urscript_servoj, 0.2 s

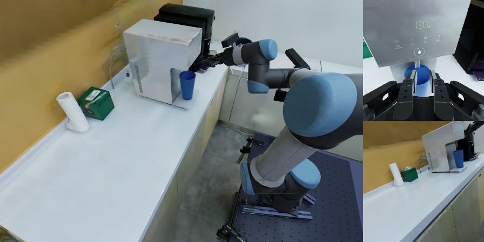R joints -246 -99 126 -167 -47 -30, 476 -318 282, 85 -23 -48, -26 -97 0, 22. Camera 258 482 753, 27 -62 -73, -92 -40 0
servoj([-4.2870, -1.7195, 2.2036, -2.9216, -0.8255, -0.5231])
rq_move(188)

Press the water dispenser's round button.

servoj([-4.2111, -1.6469, 2.1274, -2.9479, -0.8939, -0.4679])
rq_move(255)
